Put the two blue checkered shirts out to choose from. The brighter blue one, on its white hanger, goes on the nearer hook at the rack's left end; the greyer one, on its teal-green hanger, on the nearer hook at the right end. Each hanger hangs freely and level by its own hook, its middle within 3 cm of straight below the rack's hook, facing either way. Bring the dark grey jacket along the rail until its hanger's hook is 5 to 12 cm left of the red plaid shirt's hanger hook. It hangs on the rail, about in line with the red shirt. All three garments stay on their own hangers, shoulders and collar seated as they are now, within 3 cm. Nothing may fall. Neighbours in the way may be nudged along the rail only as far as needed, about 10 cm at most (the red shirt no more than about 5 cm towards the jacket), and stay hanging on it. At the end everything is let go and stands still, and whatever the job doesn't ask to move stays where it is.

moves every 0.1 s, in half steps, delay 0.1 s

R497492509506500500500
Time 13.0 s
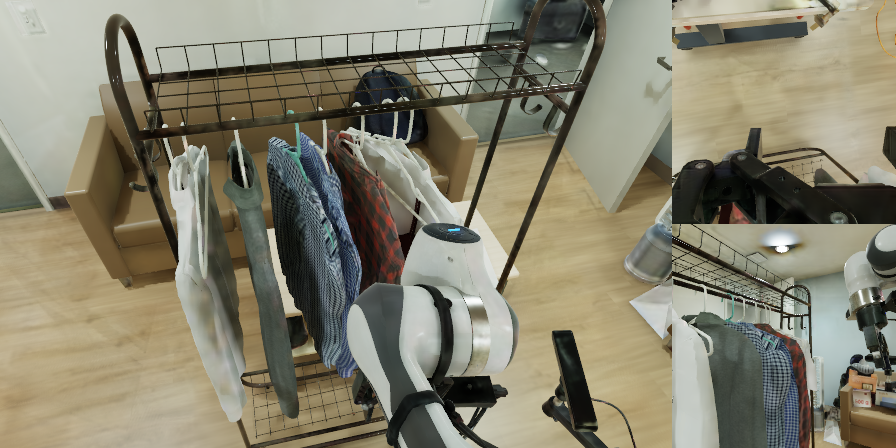C544 R524674319487596476402485491088e551607217

R494484520511498503500
R489470534521496504500
R488464544527496504500
R483458548531496505500
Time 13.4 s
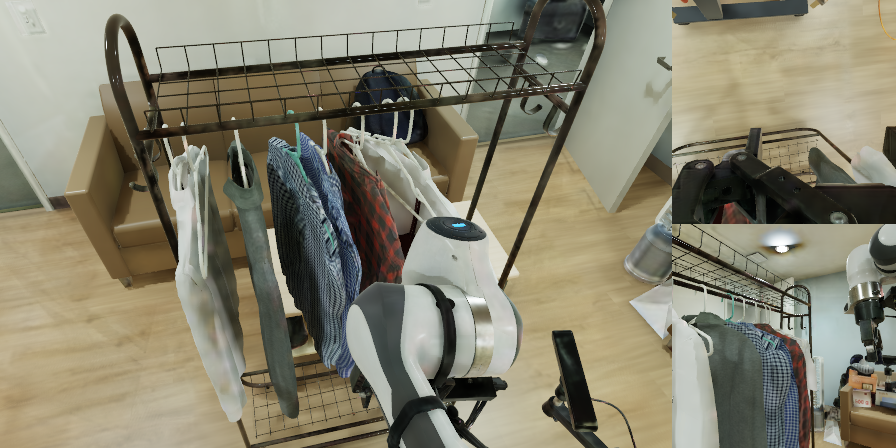C544 R522668326485598490402484486088e552608216

R485460550531496505500
R483460551530496507500
R482460550530496507500
R482460552531496505500
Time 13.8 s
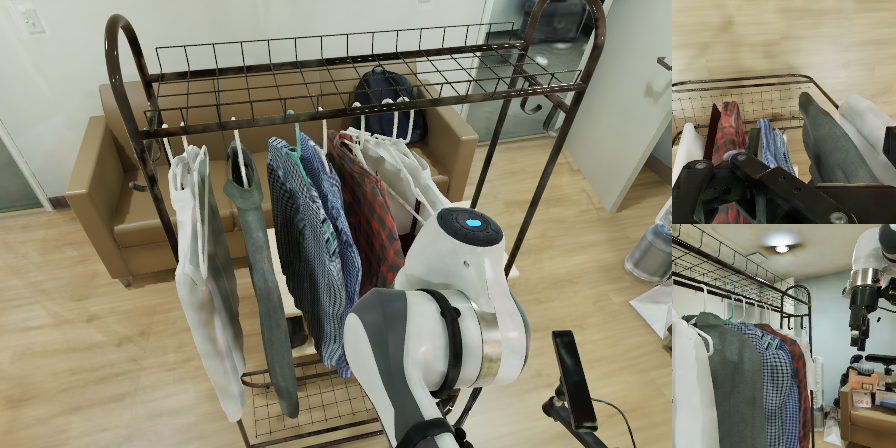C544 R519659338481597512404484479088e553609212

R483460551531496505500
R482464552531496505500
R483466554530496507500
R483466554530496507500
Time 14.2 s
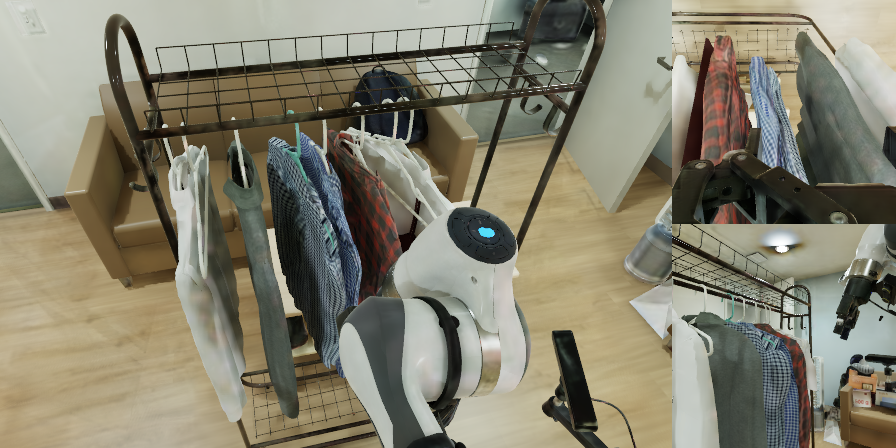C544 R515651350477591534405486473088e553609211

R482466555531494505500
R481466557531494505500
R481468557530496507500
R483470560528496505500
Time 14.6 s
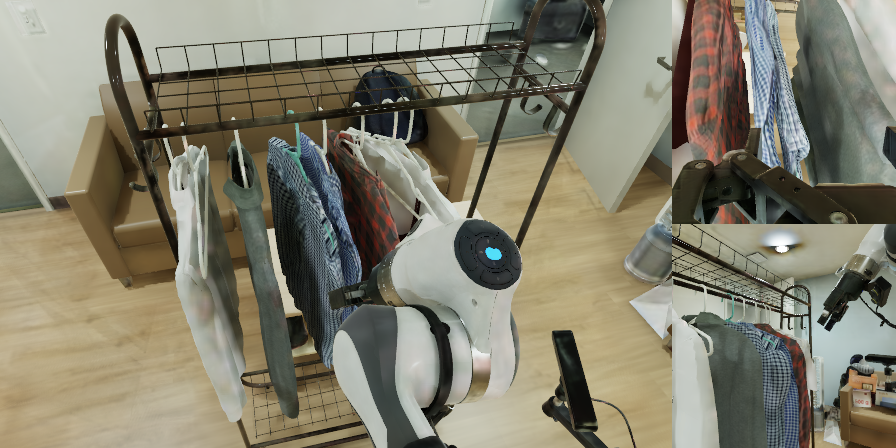C544 R511643362472580553406489467088e554609212

R482470561528496505500
R482470561530496507500
R482472561530494507500
R482474558528494505500
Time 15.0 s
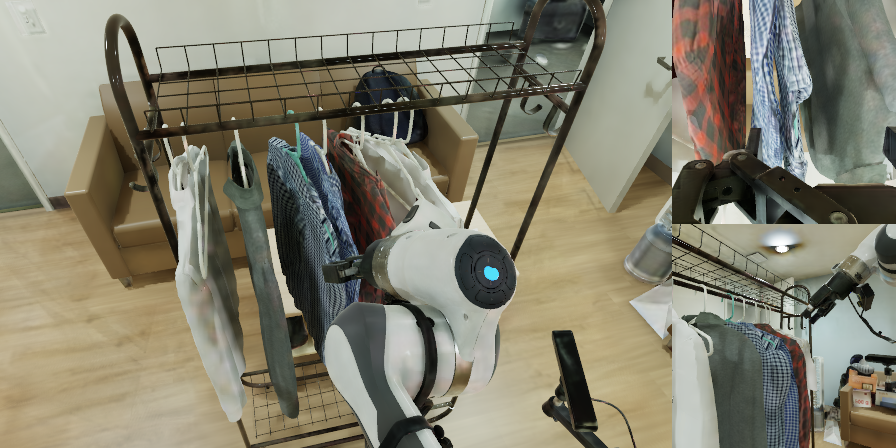C544 R508636375467565568408493461088e554608216

R483474554525496505500
R489482537518498504500
R492486528514498503500
R492484526513498504500
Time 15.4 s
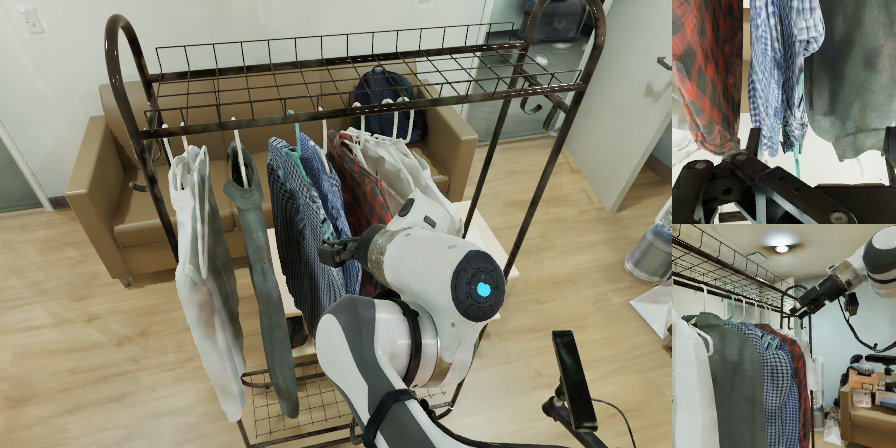C544 R505632383464554576409497459088e555607222

R493486527513498504500
R494490523510498501500
R494490517507498501500
R494490514507498501500
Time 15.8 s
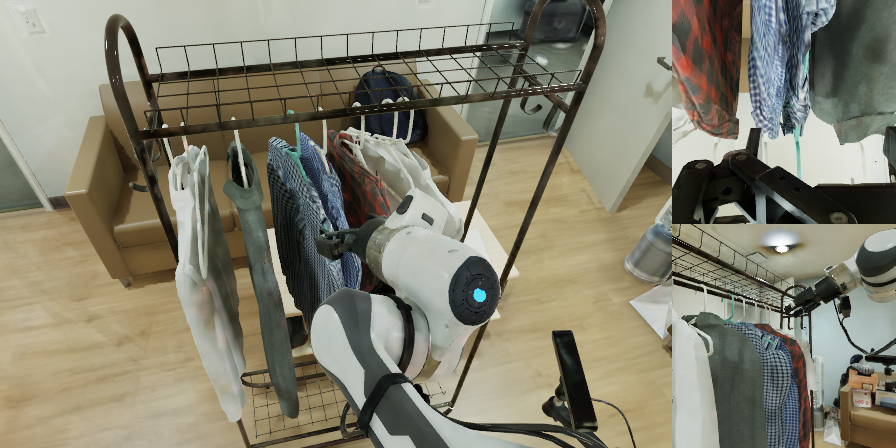C544 R504630388462548579409499458088e555606226

R497492514507498501500
R496494513507500501500
R497492511
R497494511504500501500
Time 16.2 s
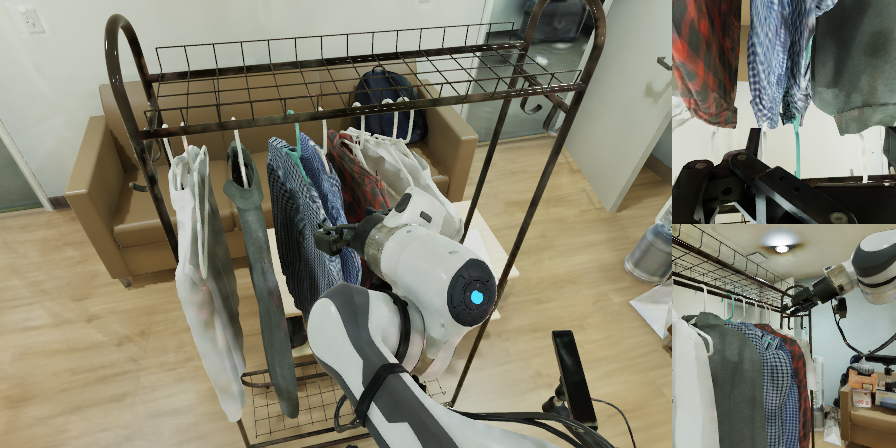C544 R503629390462544581410500457088e555606228

R499496507
hold
hold
hold
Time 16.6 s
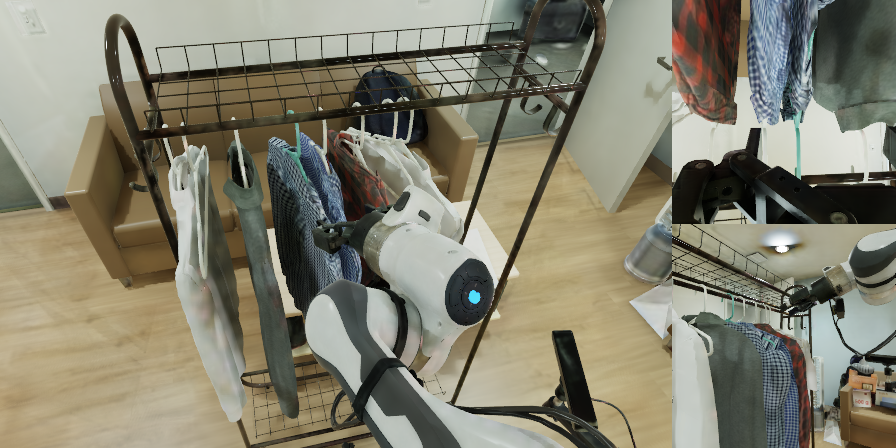C544 R503628391461543582410500457088e554606230

hold
R494506509497500500493
R492514517494500497493
R480528537484500493472
R475536551479502490478
R475534551482502490480
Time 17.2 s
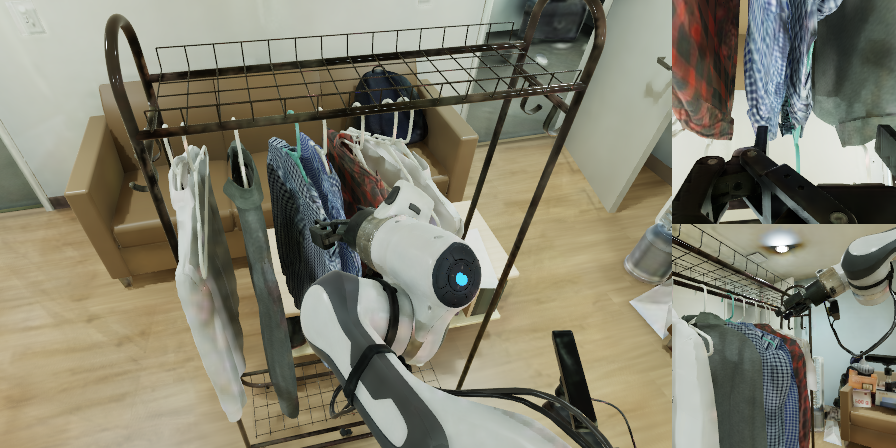C544 R499634397463552577410499457070e550606236

R476534550486502492471
R476538544483500492480
R476536550483502492482
R478536548490504496486
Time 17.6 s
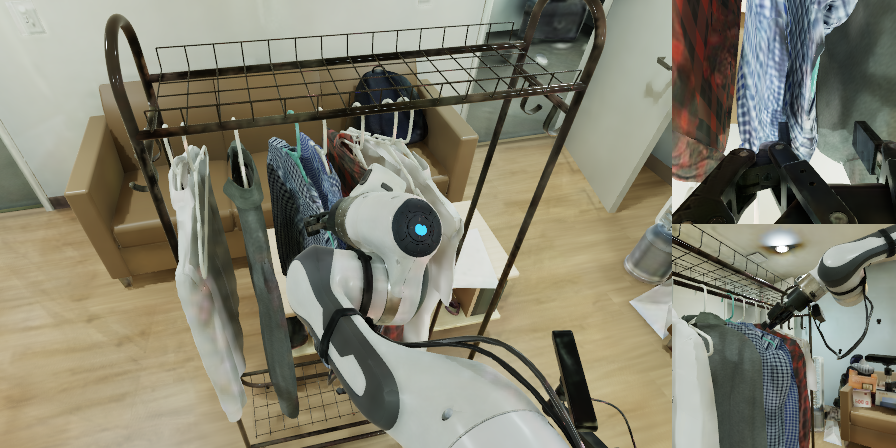C544 R494643407467563570409500458042e543607248

R480538540496504499495
R483536531
R487518521
R486512514500506500495
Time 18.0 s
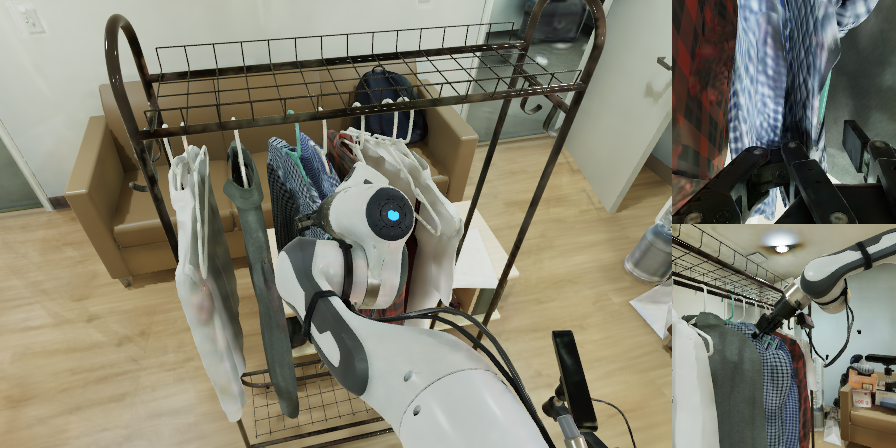C544 R490650414469565570409500459037e539609256

R485514510500510500495
R483516511501510499500
R489514511501508499500
R497506506
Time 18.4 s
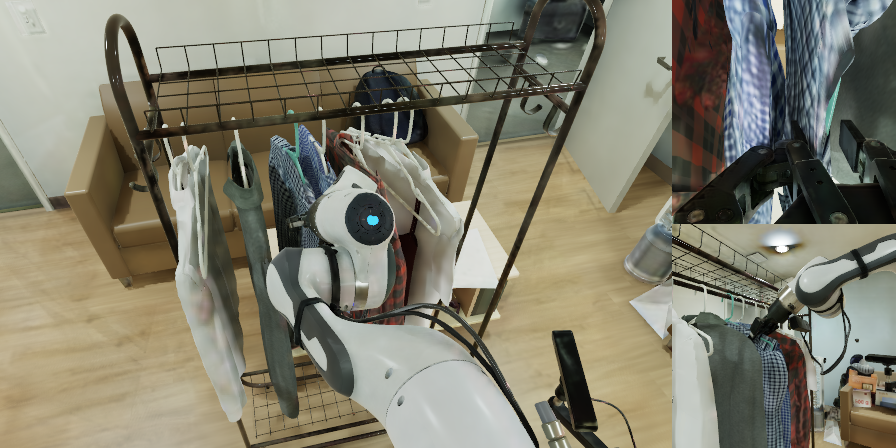C544 R487653416473564572406500465032e537610259

R496504504500504500500
R493506507500506500500
R492510509500508500500
R492510509500508500500
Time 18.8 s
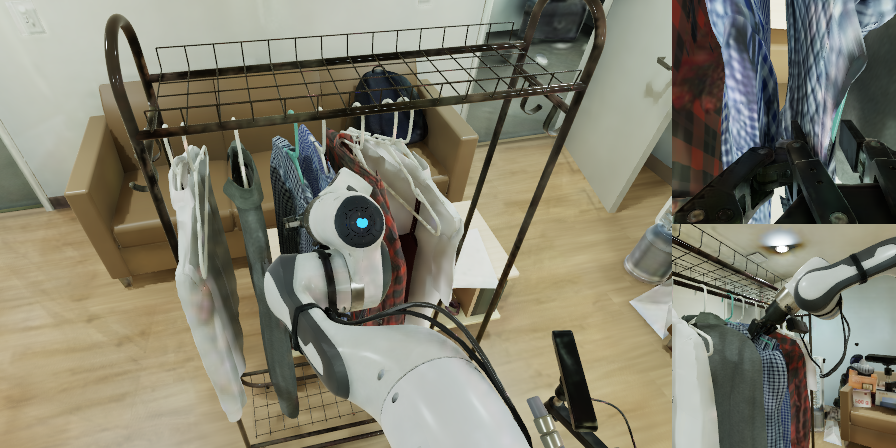C544 R486654417476564573405499468032e536610260

R496506504
R497502503500500497468
R500500503500500500468
R501500501500500500470
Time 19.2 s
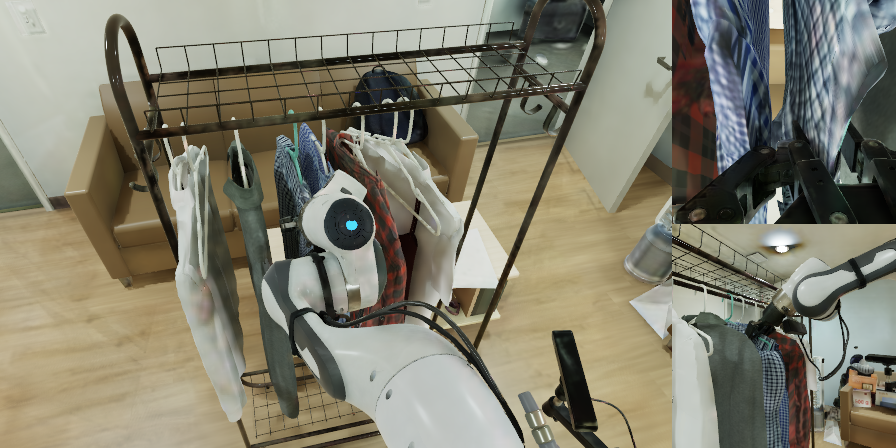C544 R485654417477564573405500470020e536610261

R501502501500500500480
R501502501500500500483
R500500500500500500484
R500490500500500500484
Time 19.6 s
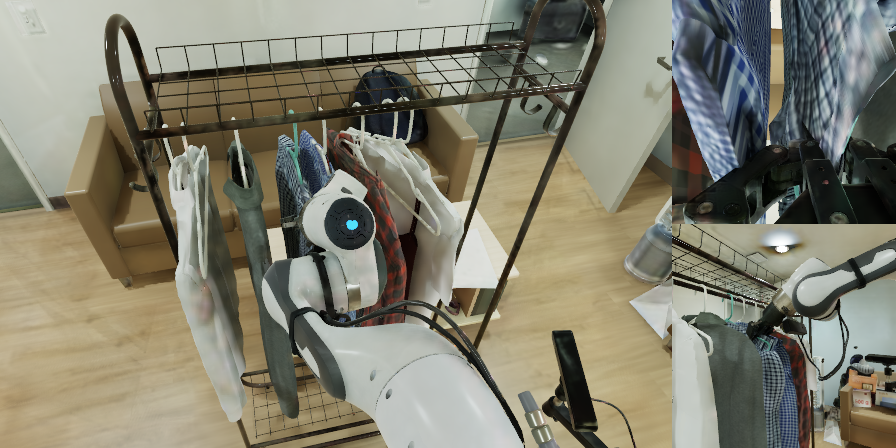C544 R485654417477564573405500470016e536610261

R500480500
R501460499
R501450496
R501456496
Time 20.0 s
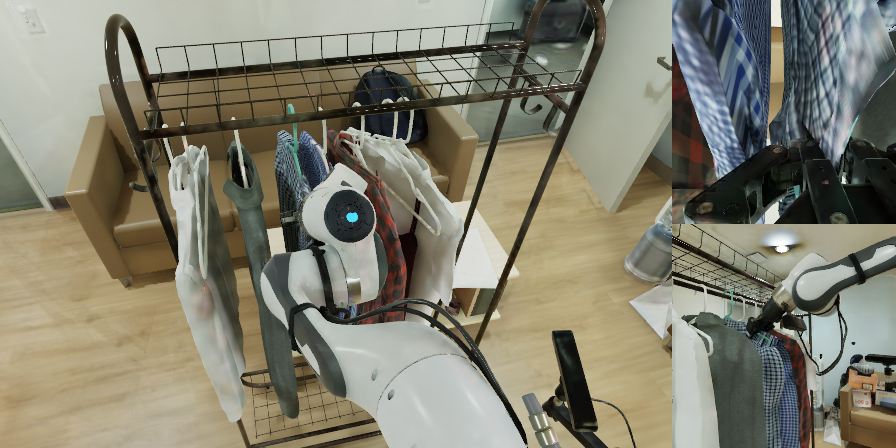C544 R485648417477564573405500470016e536610260

R501468499
R500484500
R500492500
hold
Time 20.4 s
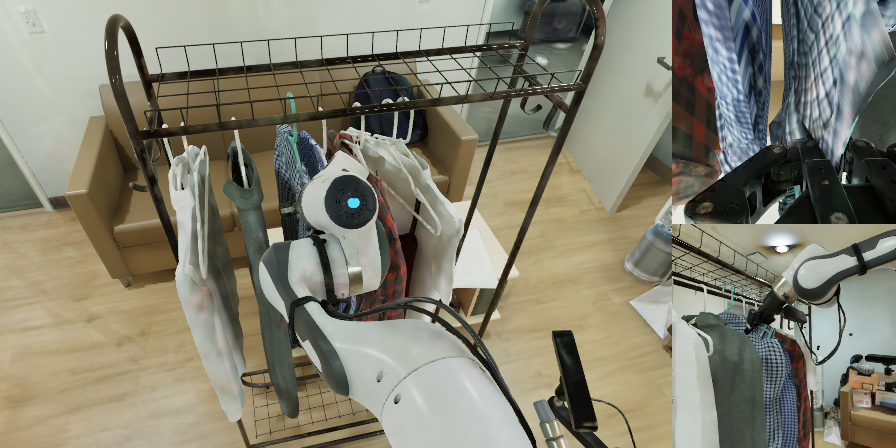C544 R485645417477565573405500470016e536610259

R500496500
R501496501
R500496500
hold
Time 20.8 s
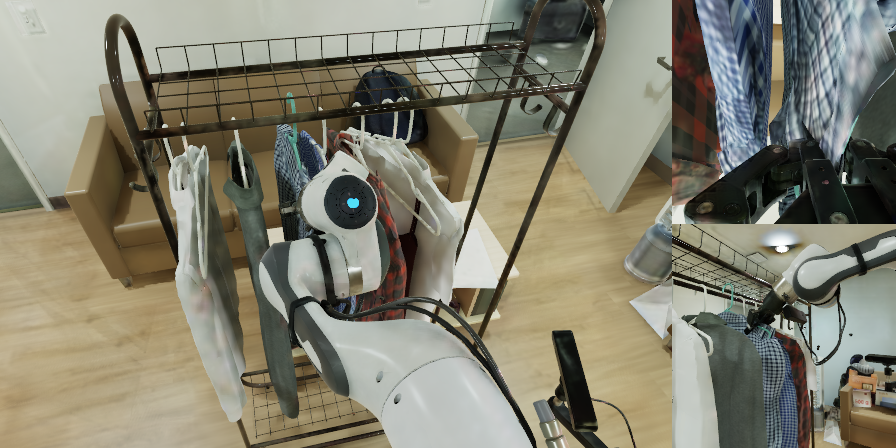C544 R485645417477564573405500470016e537610259

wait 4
R504500490
R507500482
R515502456
R519502438
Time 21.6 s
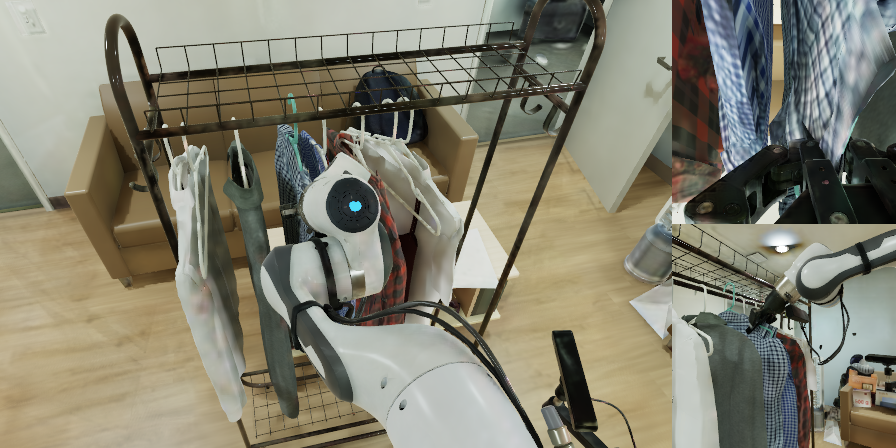C544 R486644413477564573405500470016e539609255

R517502443
R511512446
R510524445
R512530433501502501490
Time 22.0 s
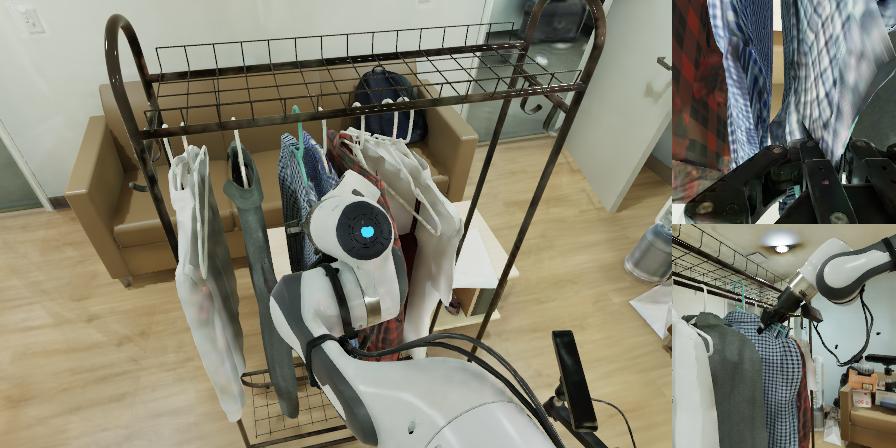C544 R489647401477565573405500470016e544606244

R514514429
R509506431501504499490
R505502432
R507502431
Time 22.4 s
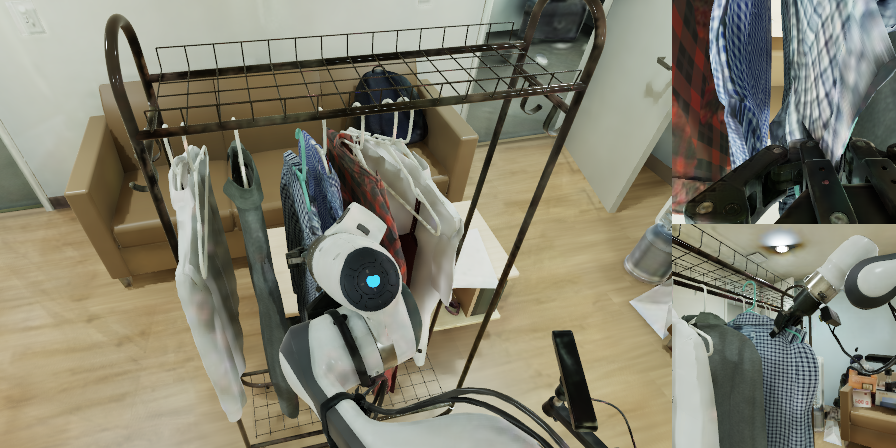C544 R491649386478564574404500472016e550606232

R508498432500504500490
R507494431
R507490431500504500490
R508488432499504501490
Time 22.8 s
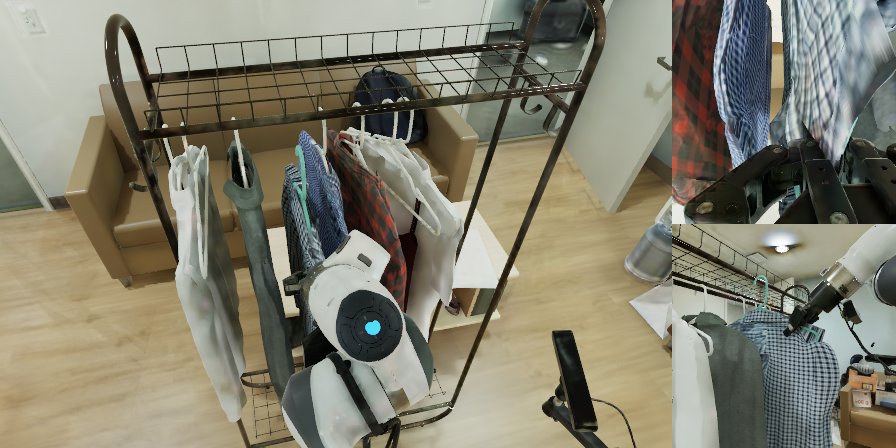C544 R492647371479564574404500474016e554607218

R508486432499506499490
R505482432
R505478435500504500490
R508478438499504501490
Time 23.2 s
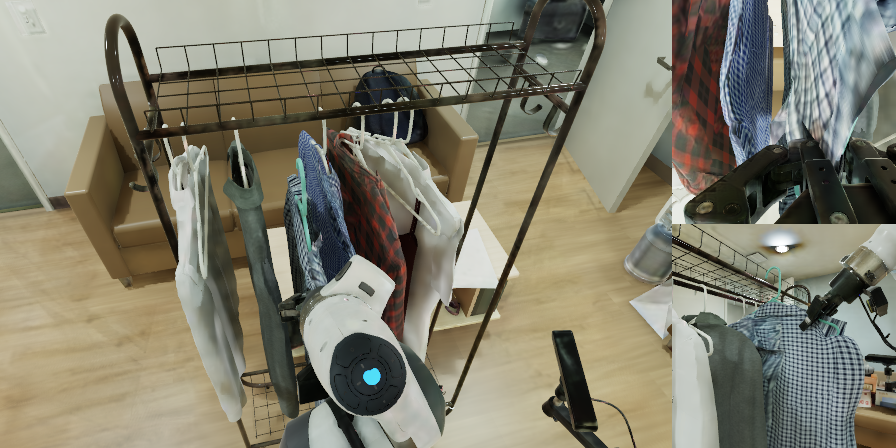C544 R493643357482564575403500477016e557612205

R505480435499504501490
R502476435500504500490
R504474434500504500490
R504474436497504500490
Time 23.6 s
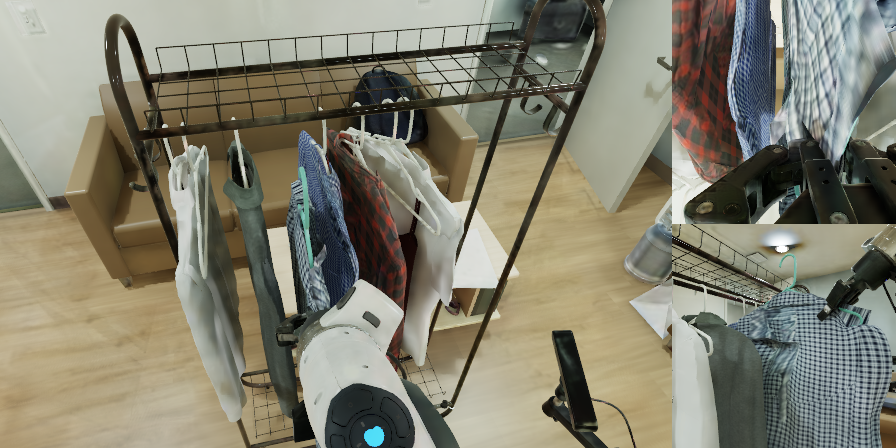C544 R494637344485563576402500480016e561618193

R504472436497504500490
R504472436499504501490
R504472436499506501490
R505474435
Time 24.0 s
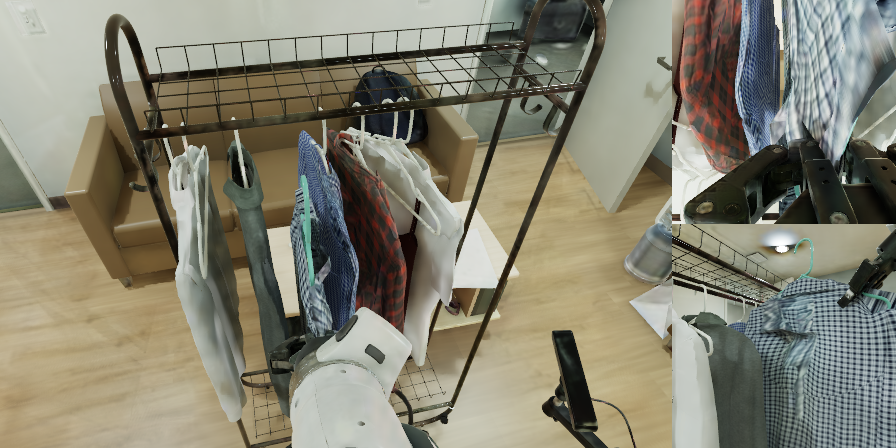C544 R495631330487563576401500484016e564625184

R504474436500504500490
R507474436500504500490
R508476435497506500490
R508476435497506500490
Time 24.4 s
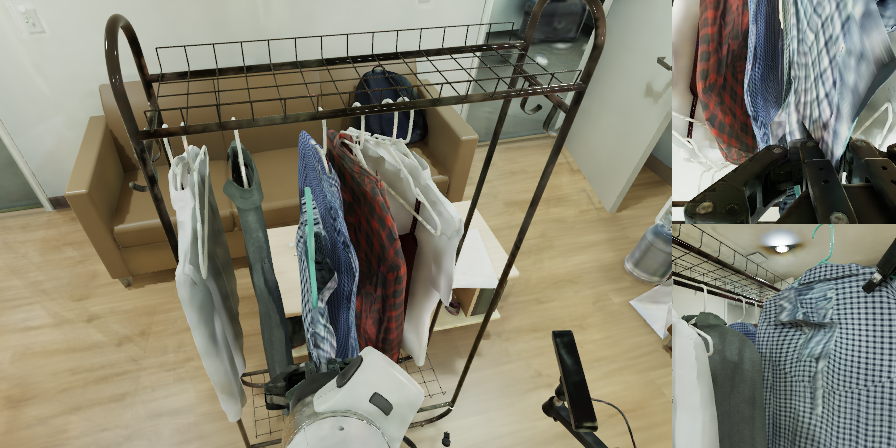C544 R497626317491563577401500488016e567633177

R509476433499506501490
R512482433499508501490
R514482435499508501490
R521486436499510499490
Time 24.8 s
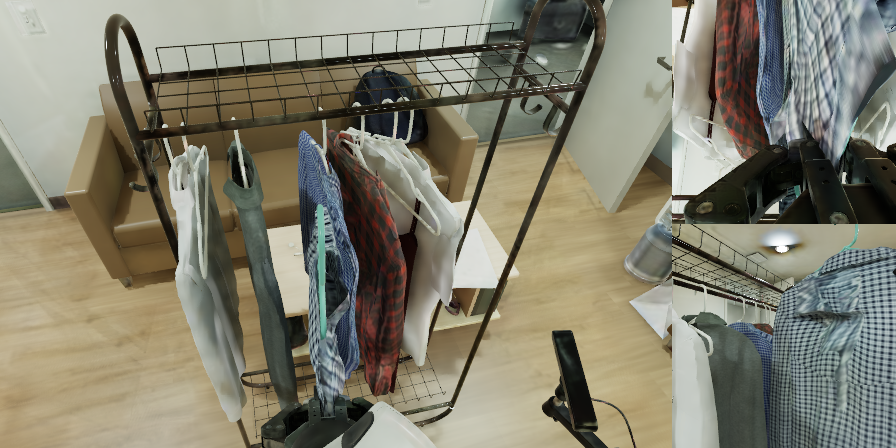C544 R499621303495563577400500494016e568640171

R529490439499512499490
R534492440499514501490
R548494460499516501490
R562500480499520499490
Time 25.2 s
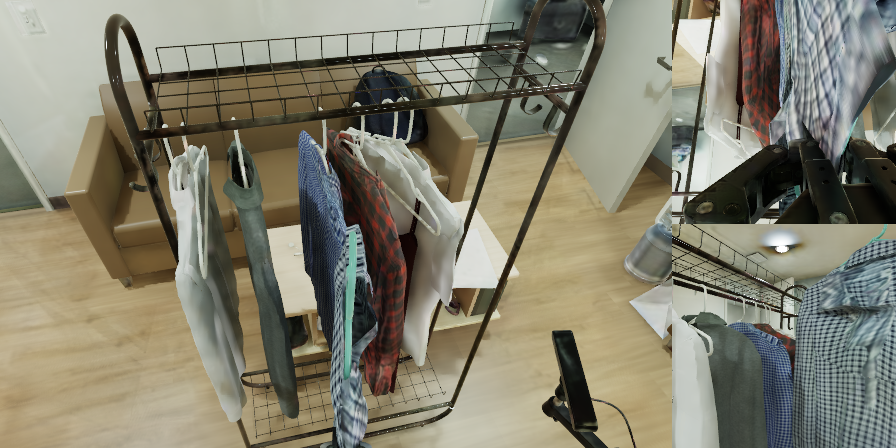C544 R507619291503564577400500505016e567647166

R565500494500520500490
R559498511500516500490
R562500525500514500490
R562502536499514499490
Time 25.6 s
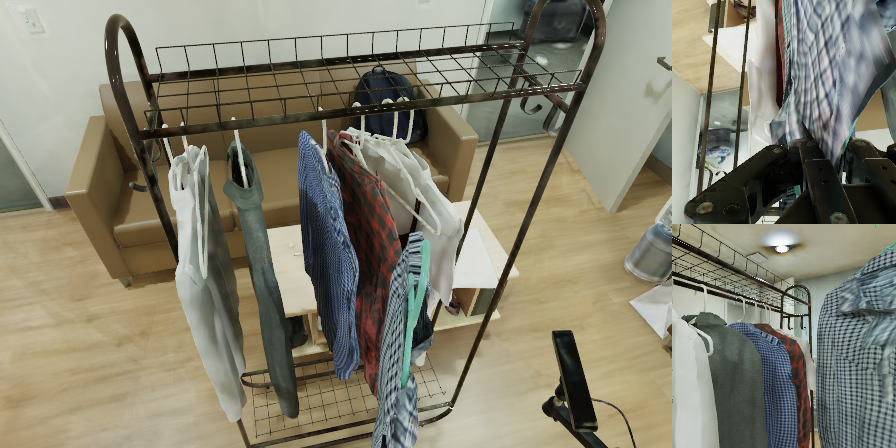C544 R521619293515563576402500519016e564650163

R558500541500514500490
R554498542500512500490
R554498545500510500490
R551498548500510500490
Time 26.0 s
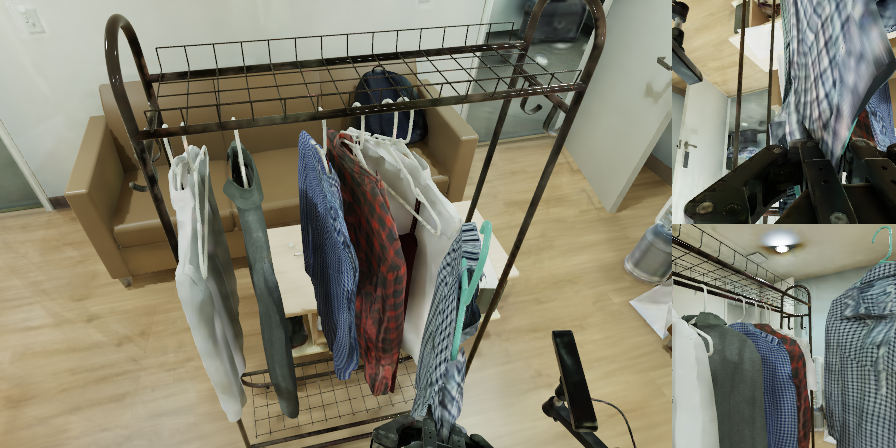C544 R533619301523563574404500529016e559648164

R553498549500510500490
R551498551500510500490
R548498551500508500490
R547498552500508500490
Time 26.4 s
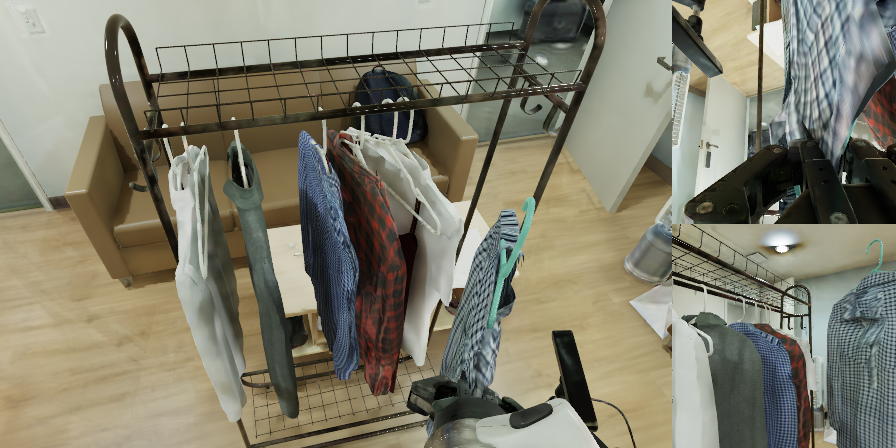C544 R544619311528563572407500537016e555642167

R547498552499508501490
R548498553499508501490
R546498553500506500490
R544498555500506500490
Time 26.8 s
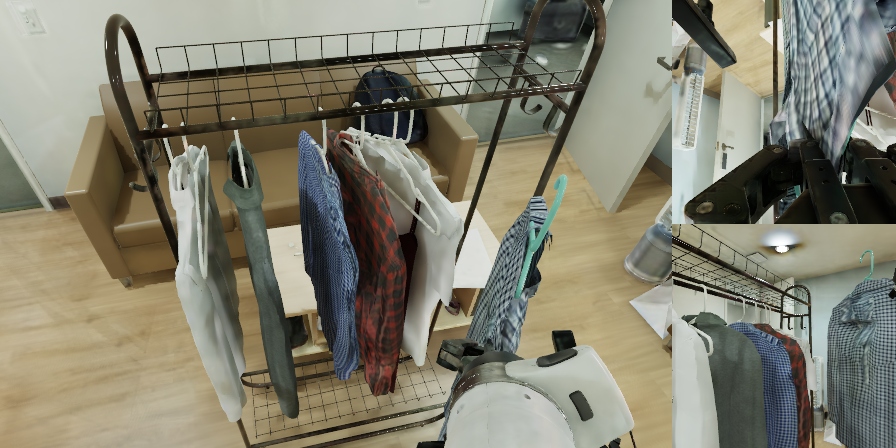C544 R554619322533564570409500542016e552634172

R544498555500506500490
R544496558
R543498556500504500490
R543498556500504500490
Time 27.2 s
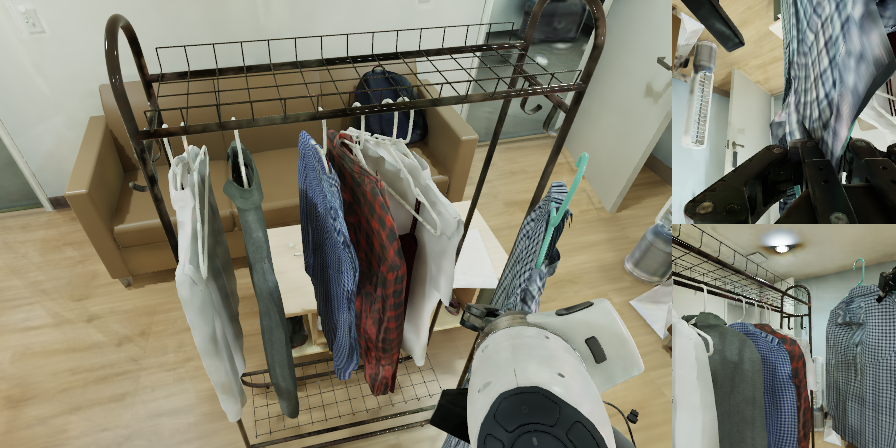C544 R563619334535564569411500546016e550627179

R541496558499506499490
R540498559
R540498559500504500490
R541498558
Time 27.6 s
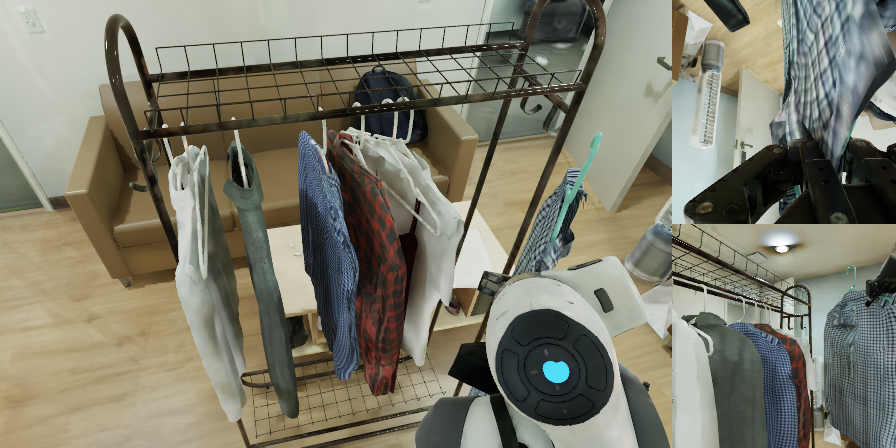C544 R572619346538564567413500549016e548619189

R540500559500504500490
R539504561
R540508562
R540508559500502500490
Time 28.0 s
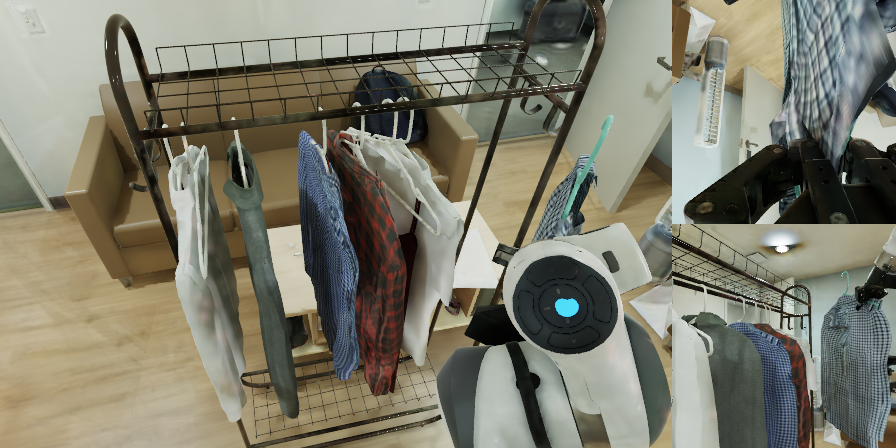C544 R580621358539564566414500551016e548613200

R539512558
R537514559
R539516558500502500490
R540518556
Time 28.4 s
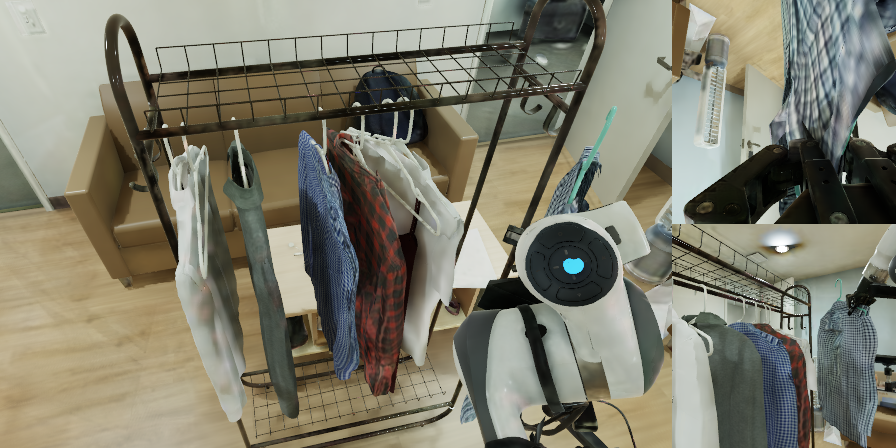C544 R588624370540564566415500552016e549609212

R536520558
R537522556
R540522556
R539524555500496500490
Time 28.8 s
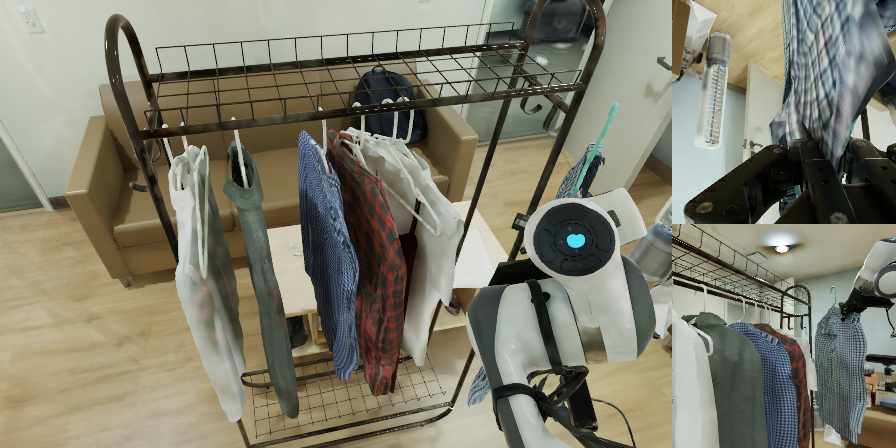C544 R596629381541564565415500553016e550606223

R537526554
R539528552501494501490
R539526552500492500490
R540528551500492500490
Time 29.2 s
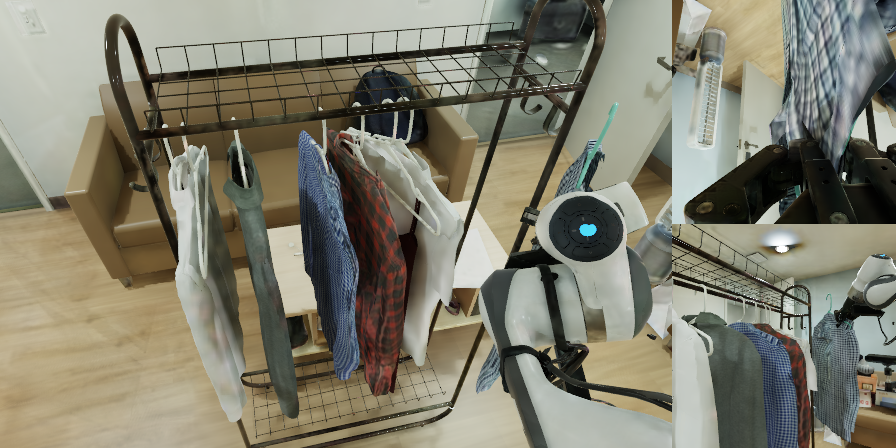C544 R604635392539563567413501550016e552606235

R540530551499492501490
R540532548500488503490
R543530545501486501490
R544534544500484500490
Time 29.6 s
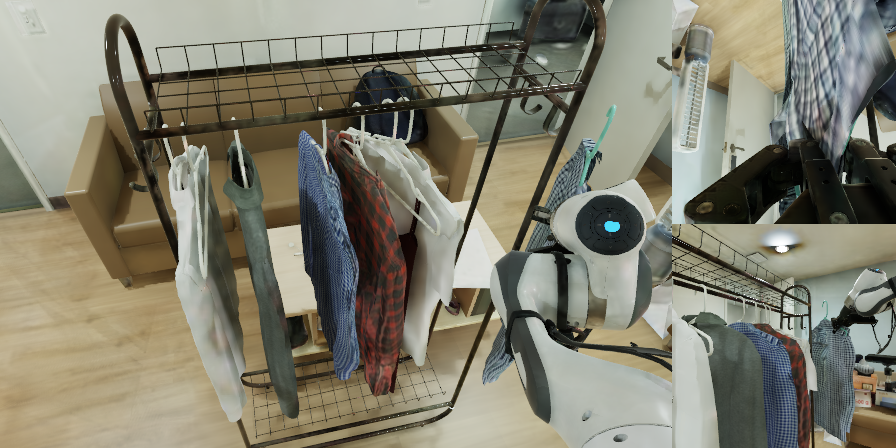C544 R613642401533564570410500543016e553607247

R543536542500482500490
R543534542501480501490
R543536536501476501490
R543540534501472501490
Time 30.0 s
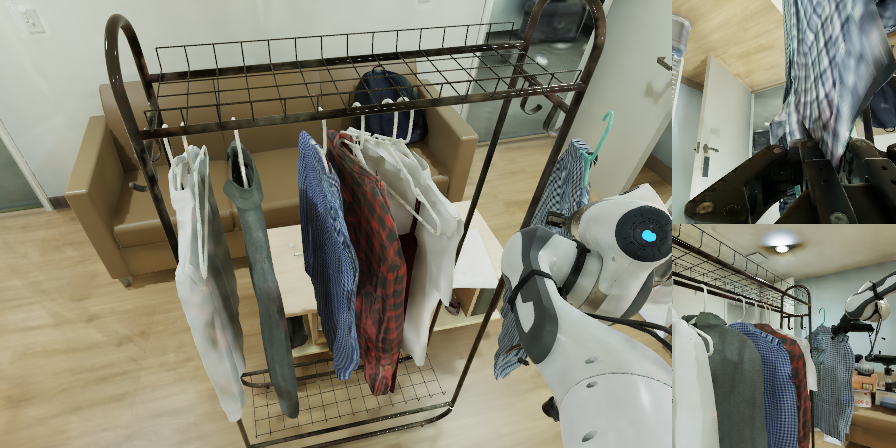C544 R622651409523564573405501530016e554610258

R538534529501474501490
R531528525501474501490
R524526521501472501490
R526524520501472501490
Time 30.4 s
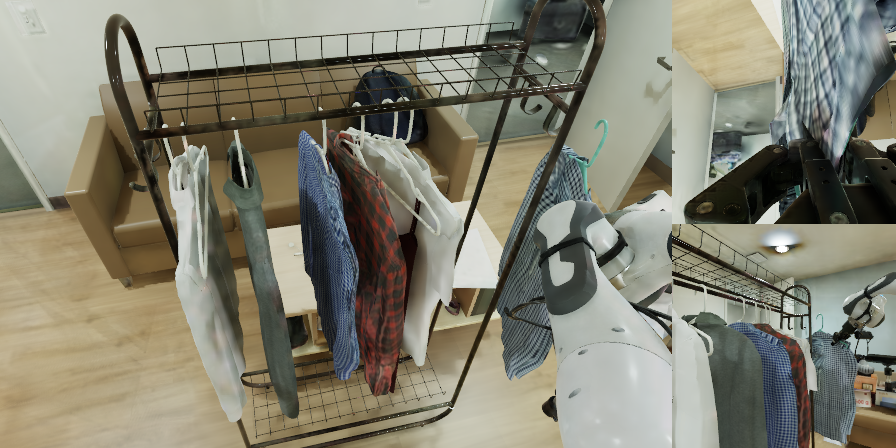C544 R630658413508564576401500511016e558614268

R526524520503474500490
R519518524503472500490
R519516524501472501490
R516508527501474501490
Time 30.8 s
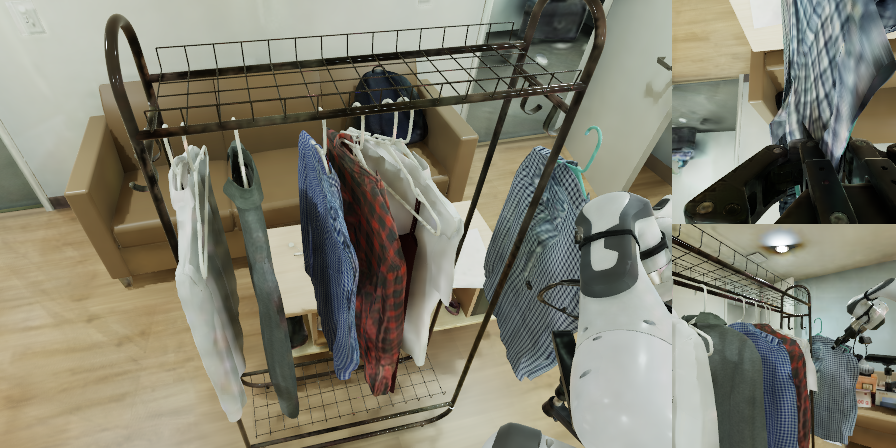C544 R635664417493564576400500491016e563619275

R510504527501478501490
R503502523501486501490
R500500520501492501490
R496498518503494500490
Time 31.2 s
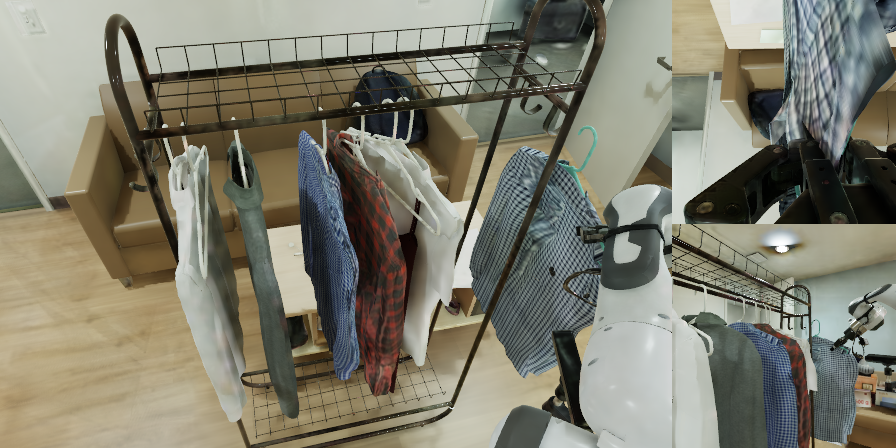C544 R637665421485564575402500481016e569624281

R496498518501494501490
R500498517501494501490
R500498514
R496498513
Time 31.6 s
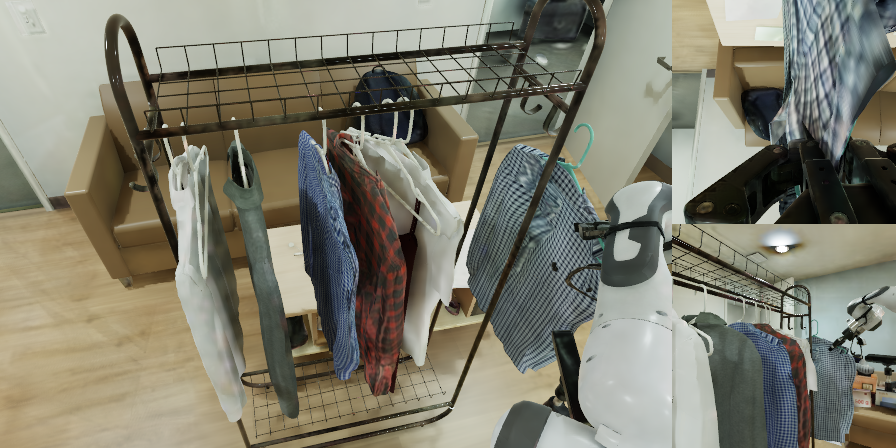C544 R637665423483564575403500477016e570627283

R493498513
R496496510
R497498506
hold
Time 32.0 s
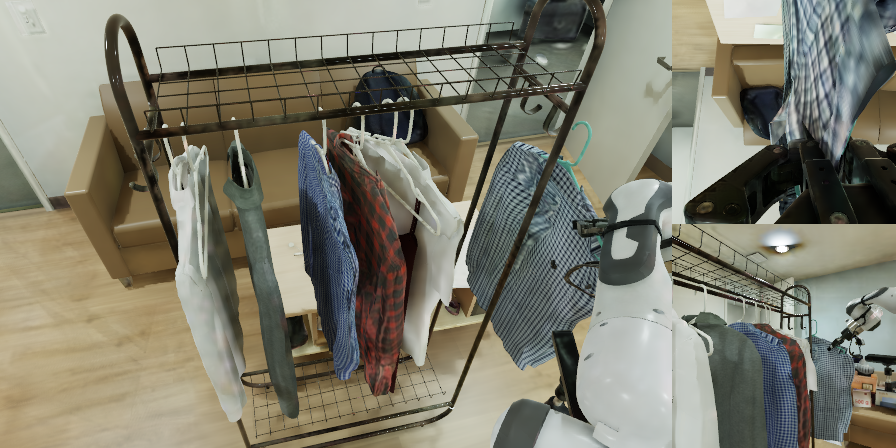C544 R636665425482564575403500477016e571627284

hold
hold
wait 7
R497502511
R493502521
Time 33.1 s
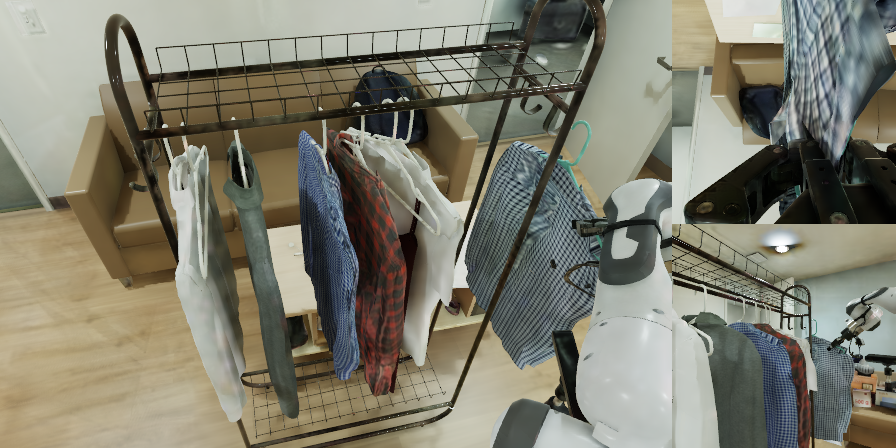C544 R636665425482563575403500477016e571629286

R483504545
R478506562
R482506558
R490518541
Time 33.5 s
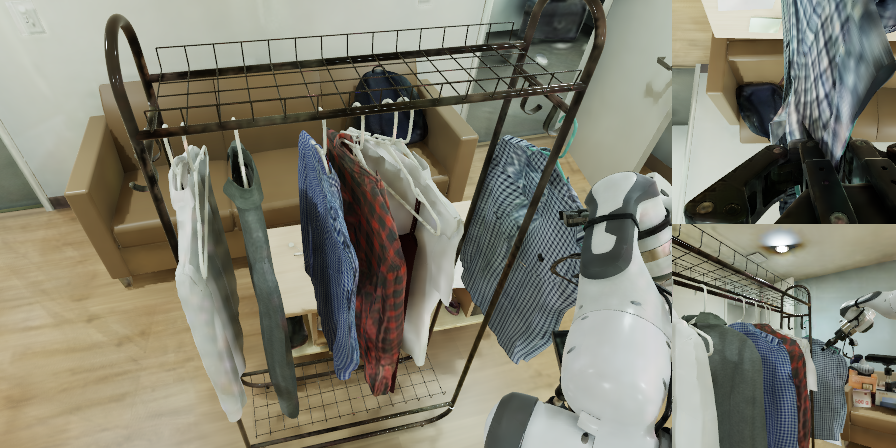C544 R631666436482563575403500477016e572634291

R495522525
R494520520
R499520513
R503520503
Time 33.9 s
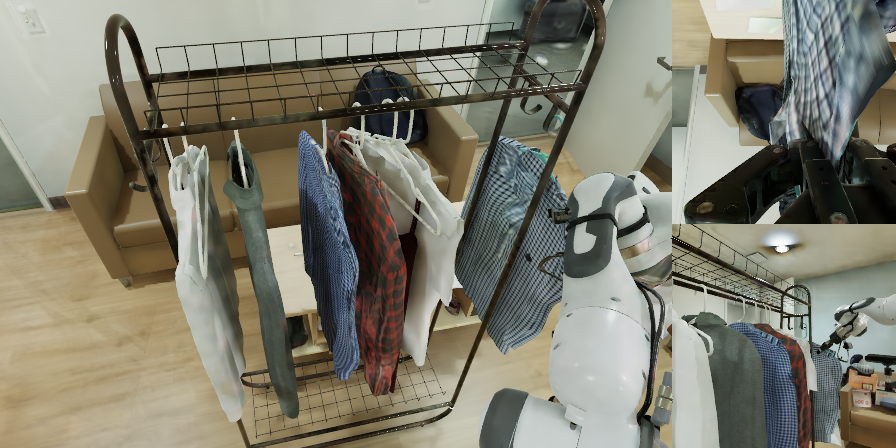C544 R630671440482563575403500477016e572639294

R503520500
R501518501
R501510501
R500510500
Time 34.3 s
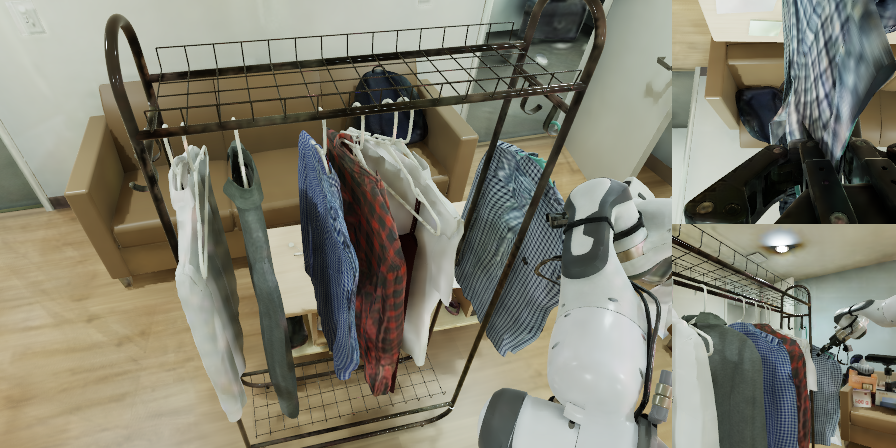C544 R630674440482564575403500477016e572639295

R500512500
R500516500
R500512500
R500506500
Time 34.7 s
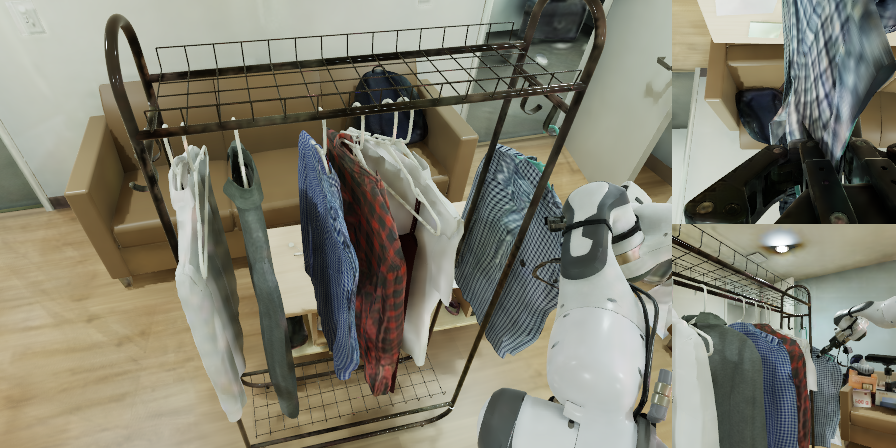C544 R630677440482564575403500477016e572639295

hold
hold
hold
R501498499500498500520
R501498499500498500520
